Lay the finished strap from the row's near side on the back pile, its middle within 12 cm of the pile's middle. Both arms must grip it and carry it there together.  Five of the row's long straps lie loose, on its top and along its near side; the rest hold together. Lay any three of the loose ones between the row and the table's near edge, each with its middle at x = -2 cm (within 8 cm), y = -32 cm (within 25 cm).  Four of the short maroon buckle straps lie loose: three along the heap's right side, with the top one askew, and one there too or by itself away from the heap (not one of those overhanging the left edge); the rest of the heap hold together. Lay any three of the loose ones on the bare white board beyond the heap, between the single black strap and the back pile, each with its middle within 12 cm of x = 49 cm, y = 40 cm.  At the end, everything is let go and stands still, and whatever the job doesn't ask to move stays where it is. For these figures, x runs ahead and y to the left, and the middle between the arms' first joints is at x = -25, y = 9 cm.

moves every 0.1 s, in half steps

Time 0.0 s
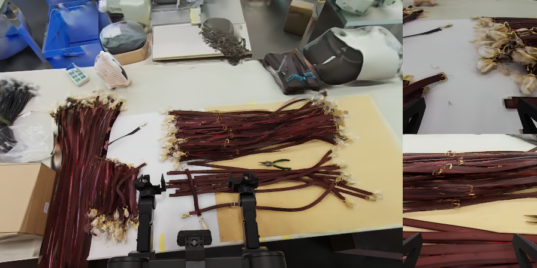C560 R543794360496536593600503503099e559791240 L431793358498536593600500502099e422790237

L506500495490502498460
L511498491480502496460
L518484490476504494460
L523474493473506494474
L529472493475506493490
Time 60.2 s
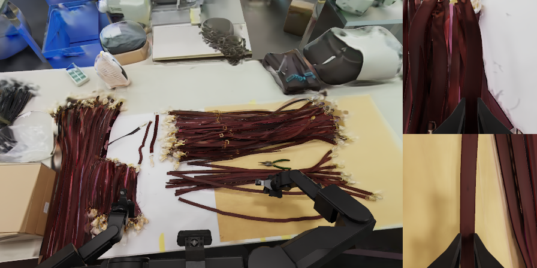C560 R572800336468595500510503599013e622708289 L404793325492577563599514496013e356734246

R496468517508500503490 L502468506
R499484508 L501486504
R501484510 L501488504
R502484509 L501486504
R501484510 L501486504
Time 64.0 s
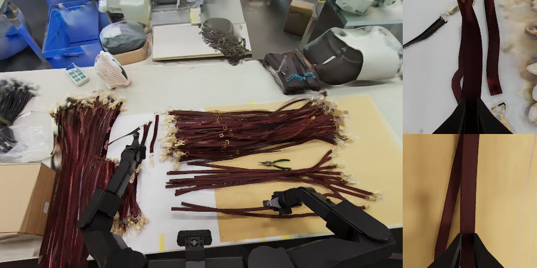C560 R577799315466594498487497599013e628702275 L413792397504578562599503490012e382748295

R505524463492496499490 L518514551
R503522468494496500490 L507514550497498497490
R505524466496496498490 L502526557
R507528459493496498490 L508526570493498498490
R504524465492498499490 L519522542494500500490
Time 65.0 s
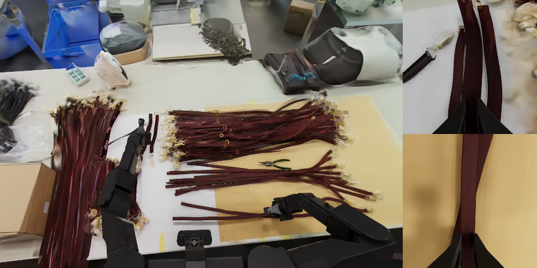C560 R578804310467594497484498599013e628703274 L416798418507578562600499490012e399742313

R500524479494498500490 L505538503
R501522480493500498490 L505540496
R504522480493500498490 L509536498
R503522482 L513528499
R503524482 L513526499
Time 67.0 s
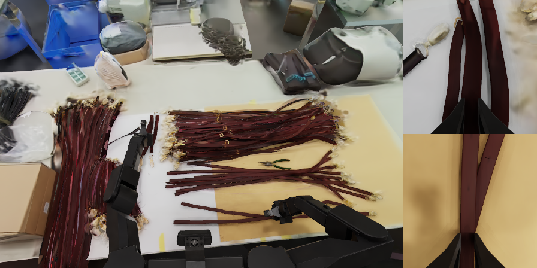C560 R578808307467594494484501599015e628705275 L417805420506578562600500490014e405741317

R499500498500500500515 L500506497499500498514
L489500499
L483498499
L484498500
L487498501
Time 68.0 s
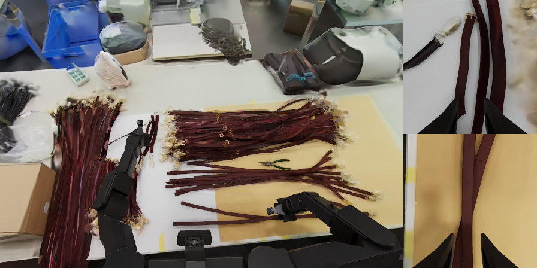C560 R581798308467594493485502599029e629700270 L414795412502582557600502493027e395743310

R564476566512516495500 L529438442505504496500
R568490565509516495500 L525452438503502497500
R569490567510514494500 L523456435502504499500
R568488574512514495500 L518454436502504499500
R561488572510514496500 L515452436503502497500e469518453
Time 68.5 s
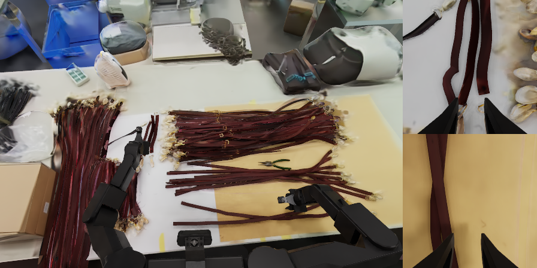C560 R595797319469595500496498600029e629699270 L417788395502585553600501495027e385747298

R560488575512514495500 L516458433500500497500e472518453
R563488572510514494500 L516464430
R562488571509514495500 L514460431502502499500
R561488572510512496500 L509462431500500500500
R562488571512514495500 L510466433500500500500
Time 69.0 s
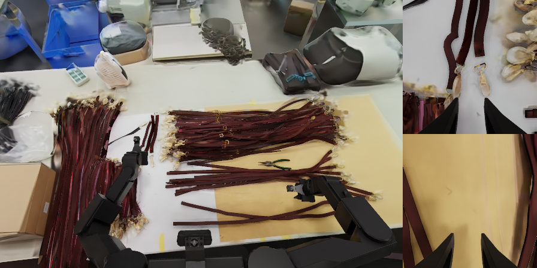C560 R608798332472596507505494600029e628701275 L418783377501588548600500499027e378750288

R564488569510514494500e493514519 L514470429500500500500
R560490565509512495500e491516524 L511474431500500500500
R549496556507512499500 L512476438500500500500e470478475
R546502537503510497500 L510478451e473472484
R540498534503510497500 L511484458498506501500
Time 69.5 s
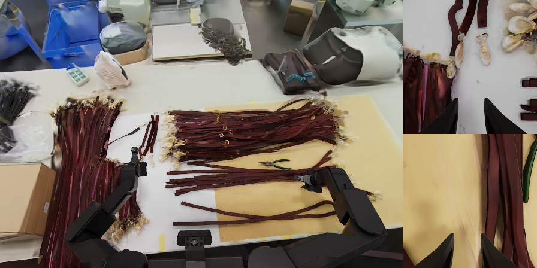C560 R620797344474596513512489599029e626704281 L418781362498589545600501503027e372747281

R531496526503506497500 L515484471
R523494523 L513488475
R520492523503504497500 L509494474500502500500e483474499
R521490524505504496500 L507496475e481468503
R515490524504504499500 L505488482500504503500
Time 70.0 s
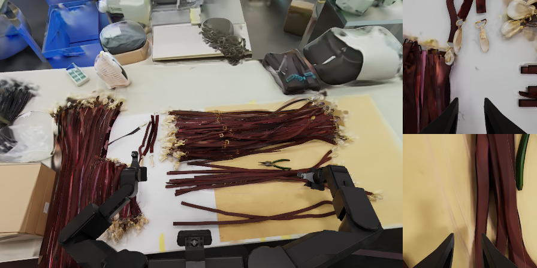C560 R624799347476596514515489598029e624705284 L418781356498590543600501504027e369743280

R516490521 L508480488
R516490521 L511486485
R517490522504502499500 L508490482500502500500e488474505
R513490518 L507492486e488470508
R509490513 L505486496503506503500
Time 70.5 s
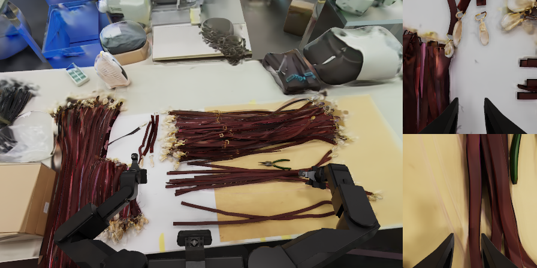C560 R626799349476596515516489598029e623706286 L419781352498591541600500504027e367740281

R505488512 L507484502
R505488512 L507490499
R505488512 L507492499
R505488512 L507490499
R502490509 L504492499
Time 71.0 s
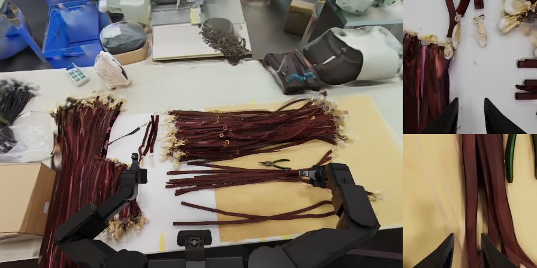C560 R627798350476596516516488598029e623706287 L420779353498590543600500503027e367739281

R501496504 L501494502
hold
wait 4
R497514503
R495528507
R493530501
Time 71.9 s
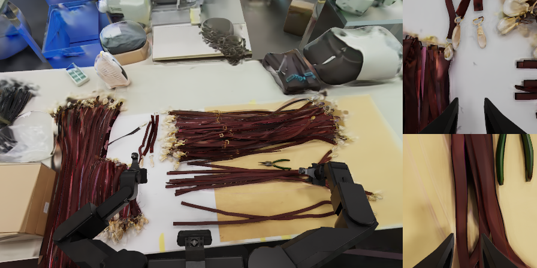C560 R626798353476595518516485598029e622706288 L420779353498590543600500503027e367739281

R495534491
R501532486
R499530487
R496528490
R495528491
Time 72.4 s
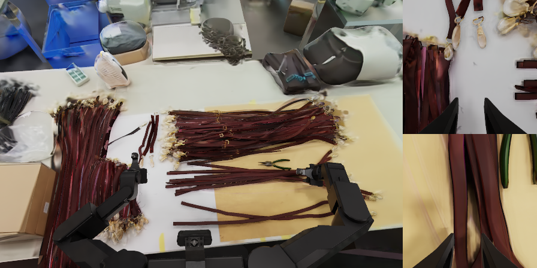C560 R625803354477596518516485598029e621709291 L420779353498590543600500503027e367739281

R496528490
R497528487
R499522487
R499518487
R499518487
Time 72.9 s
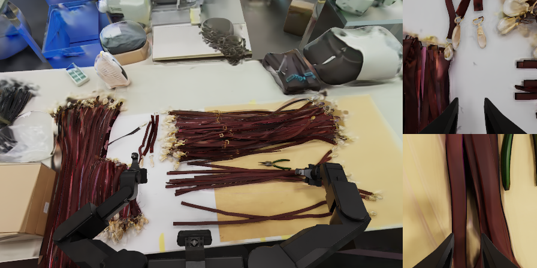C560 R625805354476596518516485598029e620710292 L420779353498590543600500503027e367739281

R498516486
R498516486
R498516486
R498516486
R498516486
R498516486
R501498480
R506480476
R506482479
R508488488
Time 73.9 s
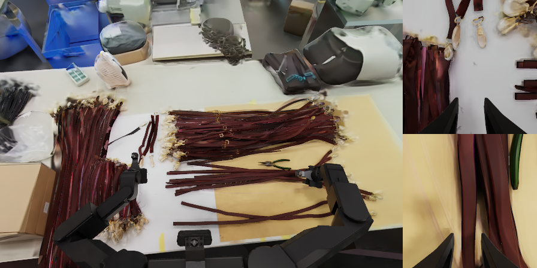C560 R625804351477596515515488598029e621709290 L420779353498590543600500503028e367739281

R505490496
R503490497
R504490499
R506490498
R506492498
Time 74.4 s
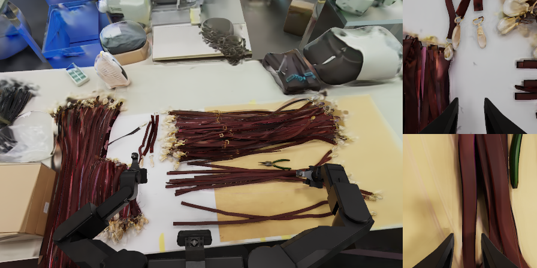C560 R625804351477596516516488598029e621709290 L420779353498590543600500503028e367739281

R504494499
hold
hold
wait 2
R497506500
R497512500502502499500
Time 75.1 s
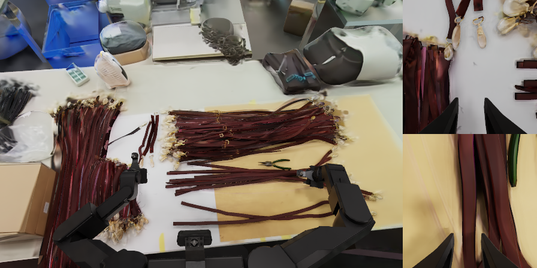C560 R625803351476596516516487598029e622708289 L420779353498590543600500503028e367739281

R496518498
R493522495
R493526492
R492526494
R492522497
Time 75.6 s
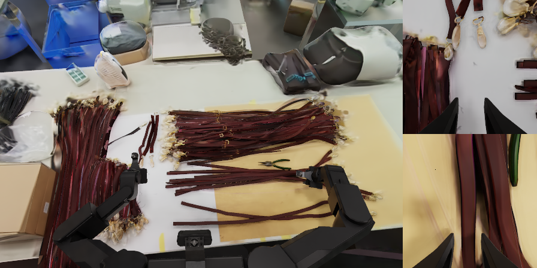C560 R625805351477596518517486597029e622709289 L420779353498590543600500503028e367739281

R493518498
R493516501
R493514498
R493514498
R492514499
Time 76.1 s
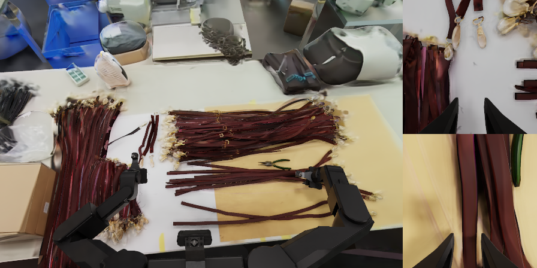C560 R625806351477596517517486598029e621710289 L420779353498590543600500503028e367739281

R493512501
R497506500
hold
hold
hold
R502500499500500500470
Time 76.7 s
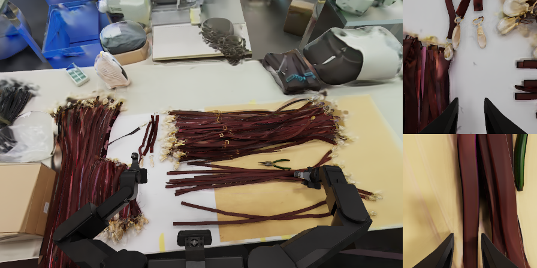C560 R624807351477596517517487598029e621710290 L420779353498590543600500503028e367739281

R502500499500500500470
R503500497499500498484
R503500497499500498486
R502500499500500500487
R502500499500500500487
R502500490489498499490
R502500485479498500490
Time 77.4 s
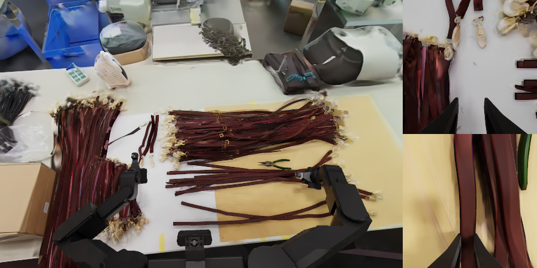C560 R624807350476596515516489598013e621710291 L420779353498590543600500503028e367739281

R502502487479498497490
R502502490480496496490
R501502480486496496490
R502502472492496497490
R502488463
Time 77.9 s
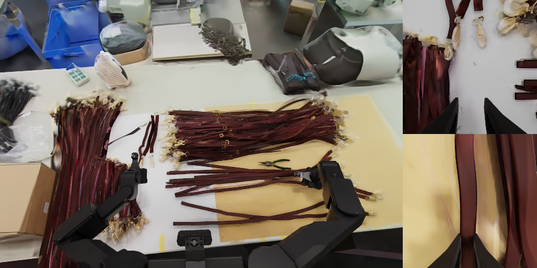C560 R624807346478598500514503599013e618710294 L420779353498590543600500503028e367739281

R502476453498494501490
R504454465508496503490
R497438479513498502490
R492452497511498504490
R488470513510498505490
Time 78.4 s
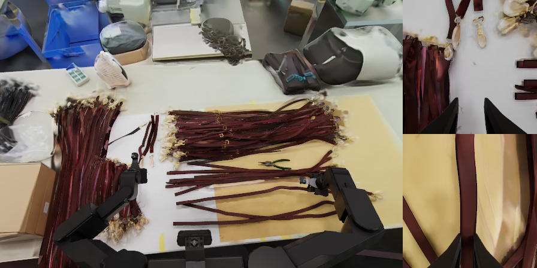C560 R627800337479598502513501599013e625704283 L420779353498590543600500503028e367739281

R489488512
R491488511
R489490512
R491490511
R495490510
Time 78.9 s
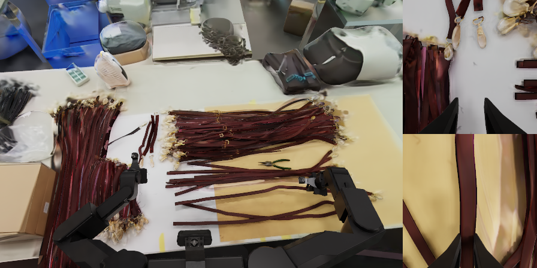C560 R625799338478597503513500599013e625704283 L420779353498590543600500503028e367739281

R498492507
R500496503
hold
hold
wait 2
R500496473498502501490
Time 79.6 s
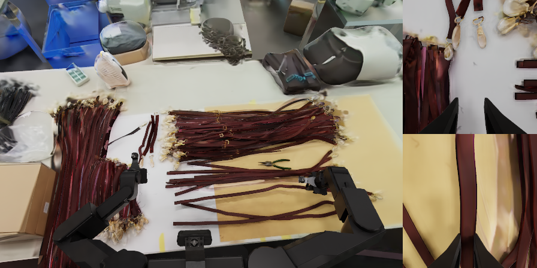C560 R624798339477597504512499599013e625704283 L420779353498590543600500503028e367739281

R498496446
R498498422494502502490
R494504412491502502490
R489508421491498502490
R489516430493498504490
